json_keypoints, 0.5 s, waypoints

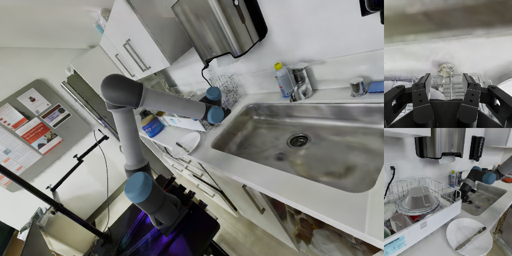R 571 176 201, 8 60 -79, -99 13 0, 50. Camera 61 -732 751, 33 84 -43, 66 -53 -54
{"arm": {"points": [561.1, 103.2, 295.8, 605.4, 171.0, 200.6, 535.9, 180.2, 200.5]}}

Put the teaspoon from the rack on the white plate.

{"arm": {"points": [565.9, 125.8, 264.9, 609.0, 194.2, 169.5, 539.2, 201.9, 169.3]}}
